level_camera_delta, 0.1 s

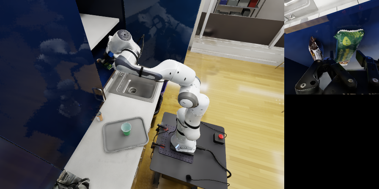R -261 614 812, -51 77 38, -59 1 -80, 57. Camera 1287, 0 76 64, 100 0 0

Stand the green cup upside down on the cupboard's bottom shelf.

R526482478502500504499
